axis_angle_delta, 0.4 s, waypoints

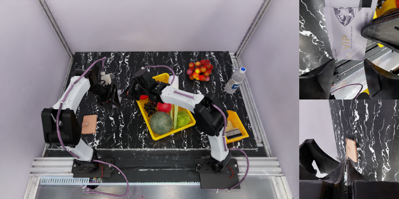R 325 163 159, 38 74 -55, -7 -57 -82, 3. L 266 202 150, 7 -51 -86, -9 -86 50, 53. Camera -172 14 963, 50 1 -86, 0 -100 -1

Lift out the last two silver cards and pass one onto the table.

right position: -0.2 0.0 -0.3; rotation: 0.02 0.54 0.84 2.5; gripper: 0.1
left position: 1.2 0.0 0.0; rotation: -0.05 -1.00 -0.04 3.2; gripper: 5.1
